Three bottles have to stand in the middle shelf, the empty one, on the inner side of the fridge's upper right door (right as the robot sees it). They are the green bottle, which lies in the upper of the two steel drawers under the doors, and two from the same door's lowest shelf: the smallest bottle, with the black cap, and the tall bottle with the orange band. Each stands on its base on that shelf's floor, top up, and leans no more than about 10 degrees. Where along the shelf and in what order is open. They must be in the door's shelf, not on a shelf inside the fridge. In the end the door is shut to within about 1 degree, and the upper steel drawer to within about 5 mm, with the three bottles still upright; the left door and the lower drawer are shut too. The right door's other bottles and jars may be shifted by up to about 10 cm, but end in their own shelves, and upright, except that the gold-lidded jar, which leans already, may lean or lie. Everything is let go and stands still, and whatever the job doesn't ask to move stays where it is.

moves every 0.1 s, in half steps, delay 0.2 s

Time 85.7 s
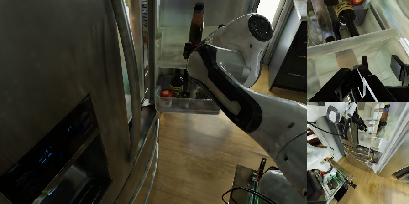C542 R535607432470565570407465493041e580587274

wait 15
R500504502498500500500e504496503
R493516503493498505500e514484515
R483534507484494509500e529466532
R468558509473490516500e547446555
R452586510462488522500e567428583
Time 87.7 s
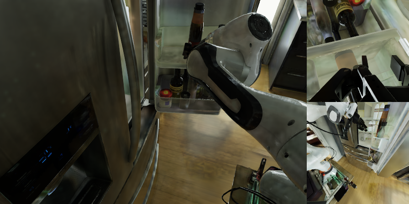C542 R535607433470565569407464493041e582586276

R433614509451486526500e580418612
R420644504442484528500e583414642
R407672498434484527500e575422672
R399700488429486522500e563434696
R391724473426488517500e544454713
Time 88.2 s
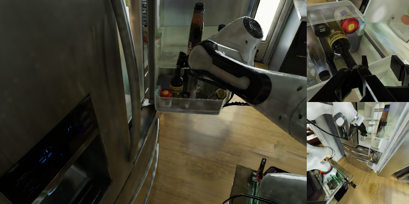C542 R527625434457575550412452496041e590576290

R390744454425490509500e520476723
R396756435427490501500e495500723
R425684450447494499500e488510660
R434686438450496493500e472526649
R445688421451496487500e458538637
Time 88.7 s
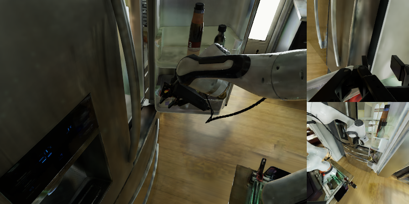C542 R511667426447584509417446512041e597569324

R449704396448494483500e448550633
R459706387451494481500e439558625
R470686393457496480500e438560609
R481650413467496480500e445554584
R488600439478498484500e460540552
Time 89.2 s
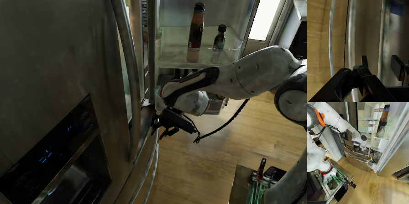C542 R502703410452586480413457523041e590575348

R494552466488500488500e475522524
R497520483495502491500
R500502490499502492500
R500498488499500494500
R502500486499500492500
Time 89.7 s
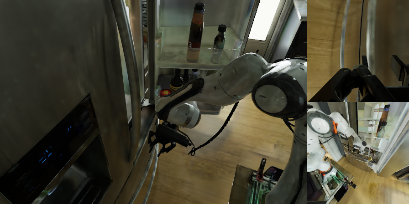C542 R501719402457585469411464527041e584582359

R503500484499500492500
R503500484499500494500
R502498488
R505496495
R509496497
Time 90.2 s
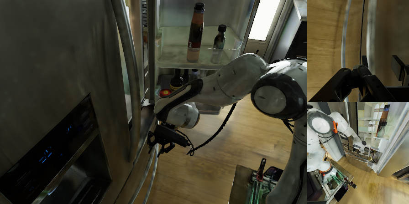C542 R500720401459586469410466527041e584582359

R508496499
R507498497
R505498495
R503500494
R503500496
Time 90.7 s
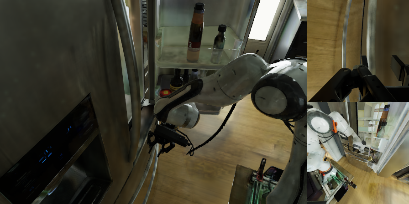C542 R500719401459586469410467527041e583582358

hold
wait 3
R486524489
R475550481
R468564476
R457584476
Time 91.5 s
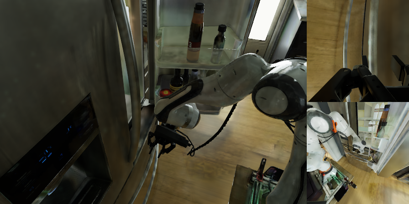C542 R501720400460586469409467527041e583582358

R450594475
R454578486
R460554497501502504460
R468530509501502506460
R475516514501502506461
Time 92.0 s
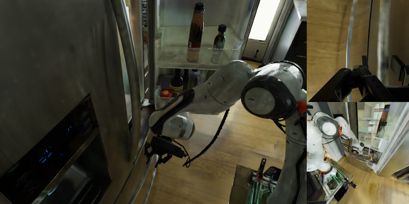C542 R497731393462587468408470526040e579587363

R484516511501502504471
R492520509501502504479
R492520509501502504480
R492520509501502504480
R492520509
R492520509
R492520509
R492520509
R508520503
R521520498
R549520488
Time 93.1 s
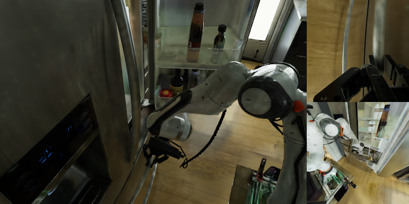C542 R495732394461586468409468527020e578588364

R577520479
R599520471
R620520462
R631520458
R633520459
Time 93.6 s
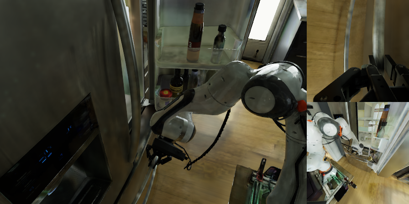C542 R499732392458585469410466528021e580586363

R633520459
R633520459
R629520460
R629520460
R631520458
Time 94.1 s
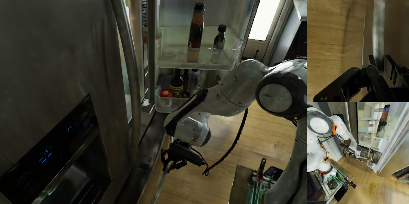C542 R516732386458585469410466528021e586581358

R629518460
R631518460
R631518458
R629518460
R629518460
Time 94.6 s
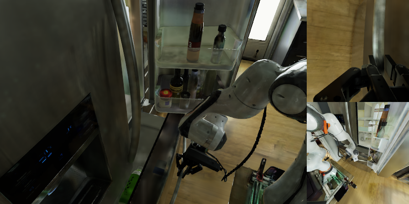C542 R533732380458585469410466528021e591576352

R629518460
R627518461
R627518461
R629518460
R605518470
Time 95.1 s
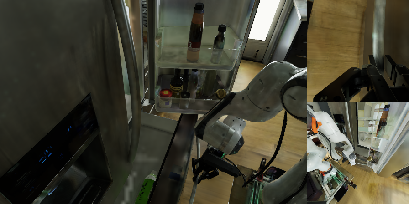C542 R550732374458585468410466528021e596573346

R557518486503500496521
R510518502501498496521
R501494518499498496521
R505470529499500496520
R504436545493504493511
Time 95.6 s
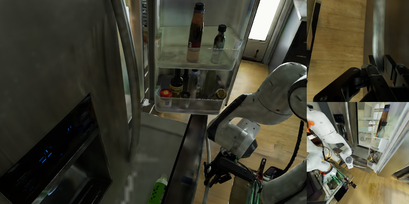C542 R561732369458585469410466528025e598571341

R502406555489508492500
R490394559486510487500
R476394557487510483500
R454406551485510479510
R437418546484508475510
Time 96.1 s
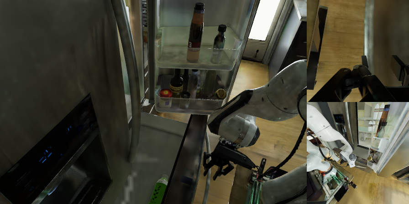C542 R562722375464586463408475531041e600569334

R420434541486504473520
R406448536486502473512
R397460531486500473522
R392470528486500475513
R389478529486500475511
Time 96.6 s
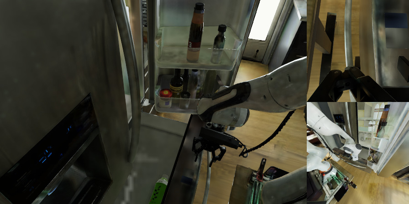C542 R552708382478588458407493536062e599568328

R385484529484498477500
R390490527485498479500
R396494526485498481500
R409498522486500485500
R432500518489500492500
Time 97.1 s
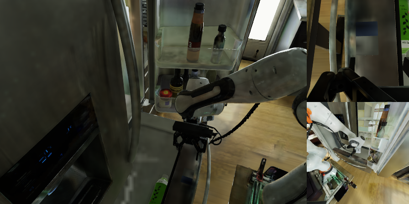C542 R536703385494589454407512535074e595570337

R442500516489500494500
R449500513491498494500
R449498511491498494500
R450498509493498495500
R454498510493498495500
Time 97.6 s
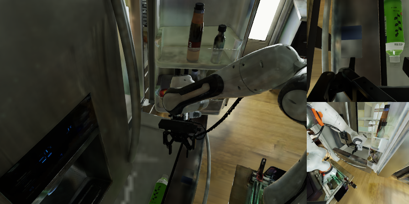C542 R528703387501587451409520535074e592574347

R456500508492498497500
R458500509492498497500
R458500509492498497500
R464500508494498499500
R468502507
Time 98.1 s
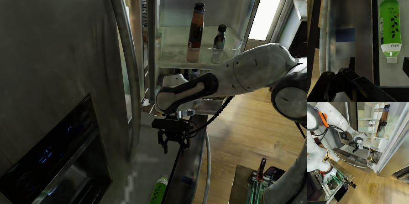C542 R523702387505587450409524534074e590576350

R475502506
R479500504
R479500504
R479500504
R481502503
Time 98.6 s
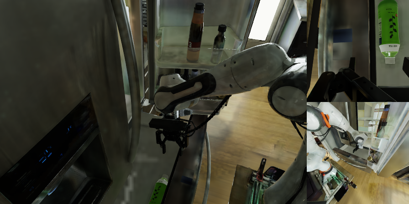C542 R521702388505586450409525534074e589577352

R486502502
R492502501
hold
hold
hold
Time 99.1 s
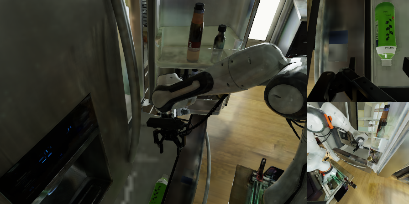C542 R519702388505585448409525533074e589578355

hold
hold
R504498499
R504498501
R504498501
R504498499
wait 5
R504502499
hold
hold
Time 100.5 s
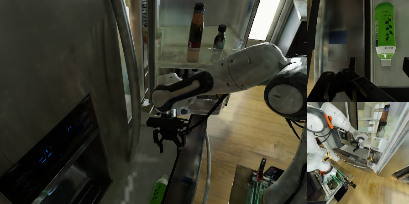C542 R519702388505585448409525533074e589578355

hold
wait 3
R483524495497502493500
R468548488494502487500
R456564484493502483500
R442582482489502482500
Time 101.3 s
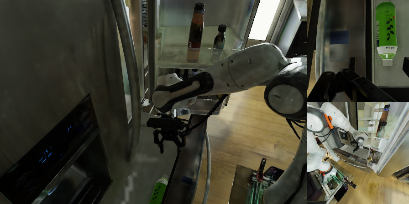C542 R519703387506585448410527533074e588579356

R438592485485502483500
R441594490484504485500
R447598491482504485500
R451600487480504486500
R456596486480504486500
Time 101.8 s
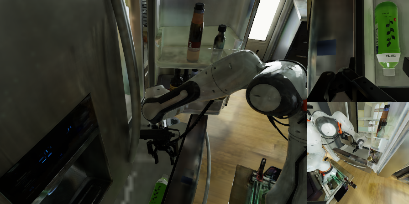C542 R513715382515582444414538533074e581587365

R462590485482504489500
R468582486484504489500
R473570489485504491500
R479550494489502494500
R483542495489502496500
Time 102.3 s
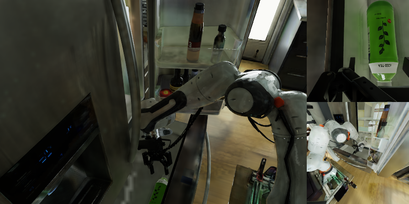C542 R508730378518575436417547532074e574600374

R485536495490500496500
R485534495490500496500
R485534493490500496500
R487534494492502497500
R487534494492502497500
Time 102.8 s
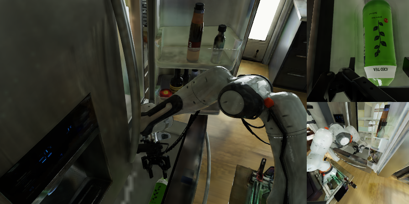C542 R507736377518572433418549530074e571606378

R487534492492502497500
R487532494492502497500
R487526494494500497500
R487520496
R488514498
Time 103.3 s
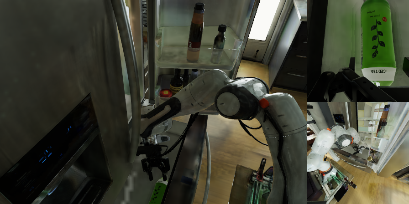C542 R507739376518570431419551530074e570609379

R490512498
R490512498
R492512499
R492512499
R492510499
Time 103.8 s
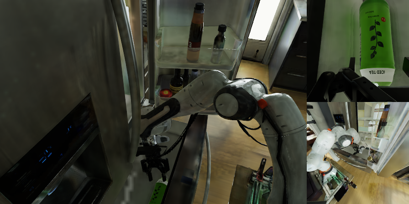C542 R506740376519569431419551529074e569611380

R494506499
hold
hold
hold
hold
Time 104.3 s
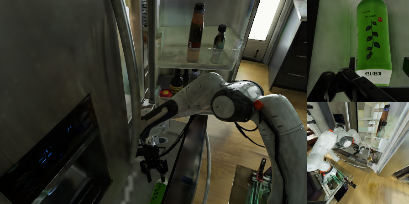C542 R505742376520568430420552528074e568613380

R502498498
R502498498
R502498498
R502498498
R502498498
R502498498
R502498498
R502498498
R502498498
R502498498
R502498498
R502498498
R507514481500502500500
R511532463
R513550449
R512562441
R507558448
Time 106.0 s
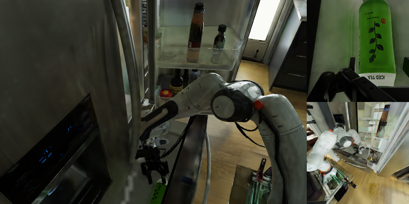C542 R506743373520567429420553528074e568613380

R501552458503502505500
R496538475501502504492
R496528487501502504492
R495520495501500504493
R492518497
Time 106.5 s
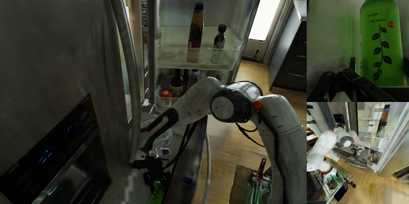C542 R509750365519568429421553529069e567613380

R490516498
R490516500
R490514500
R492512499
R492510501
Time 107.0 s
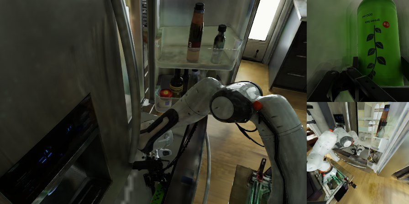C542 R509751364519568429421553530066e567614380

R492508501
R492506501
R491506503
R494506501
R494506501
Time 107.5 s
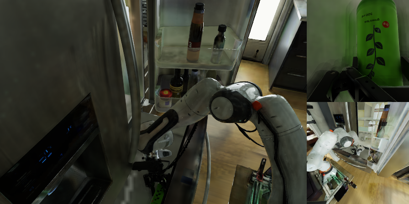C542 R509752364519568429420552529066e567614380

R494504501
R494504501
R494504501
R494504501
R494504501
R494504501500502500460
R494504501500502500460
R493504503500502500460
R494506501500502500460
R494506501500502500460
R494506501500502500460
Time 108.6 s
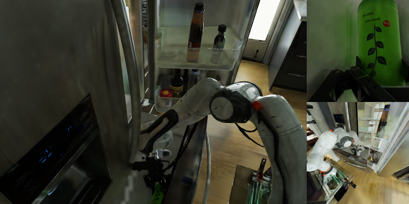C542 R509751364519568429420552529058e567614380

R494506501
R494506501
R494506501
R494506501
R492496509
R493486515502502500490
R494476525504504501490
R494466535506504501490
R495456550510506500490
R502448557512506500490
R511438565514506498490
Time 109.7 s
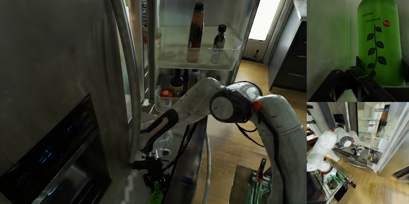C542 R508751366517569430419551530057e567613380

R519430566515506497490
R523424565517506497490
R527422566519506495490
R531422566521506496490
R537420565523506494490
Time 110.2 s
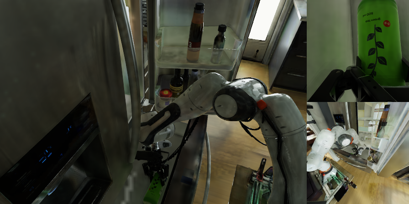C542 R506747378512576437419545538057e569609378

R541418566526506492490
R543416566528506493490
R544408571532504493490
R546400573536502492490
R550384574540500491490
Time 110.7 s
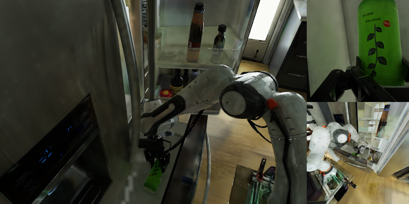C542 R507739392509585449420537547057e572601374

R550372572544498492490
R550354562546494490490
R551342554548492490490
R550332539549488488490
R550326529549486488490
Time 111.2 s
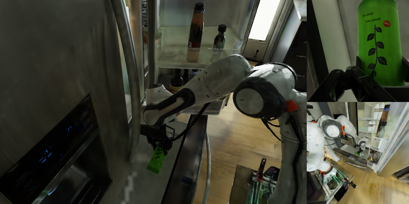C542 R510723408509595471419524553057e577589364

R549324519547486488490
R552326513545486488490
R555326510545486488490
R554370503532492489490
R557370502533492487490
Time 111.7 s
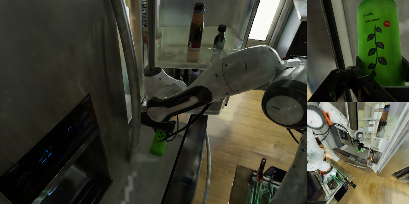C542 R511696415513599500413511548057e584576347

R558364504533492486490
R558346506539490487490
R557330508543492487490
R555364501533496487490
R557364500535498488490
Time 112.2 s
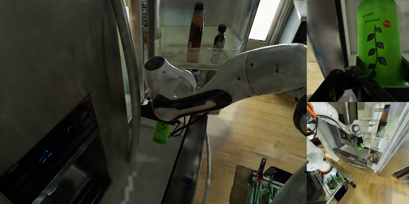C542 R513675417513597522408504540057e592570333

R556360506539496489490
R557346512545496488490
R558332516549498488490
R554368507536502490490
R555366510538504490490
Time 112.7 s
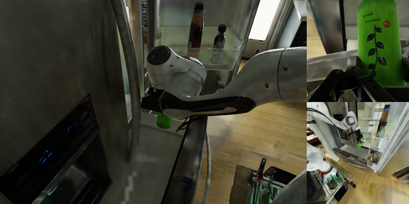C542 R516653420513590543405498532057e600568320

R554362516543504487490
R555344522551504487490
R553330524555504487490
R548364515543506489490
R546360516543508489490
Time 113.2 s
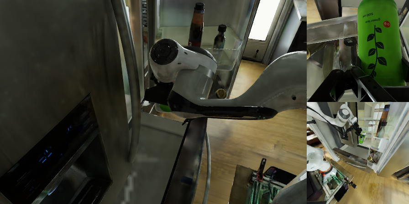C542 R518631423512577563404493527057e605568310

R542350517547508488490
R539332523553508487490
R536362516543508489490
R532354514544508490490
R530342515549508486490
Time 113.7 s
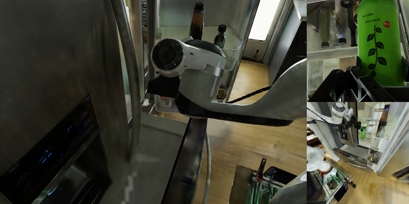C542 R520611425513559579403492522057e608569302

R528326515553508485490
R527358511543510489490
R527354509543510489490
R527388507532510491490
R529410507525512494490
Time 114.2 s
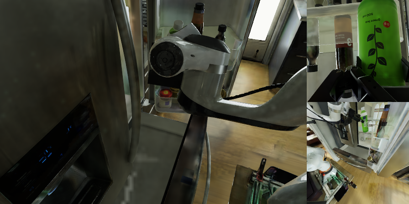C542 R519591426513540591402493517057e608570298

R532432506519512497490
R532442506517512497490
R532446504515512497490
R530446503515512497490
R526454501513510498490
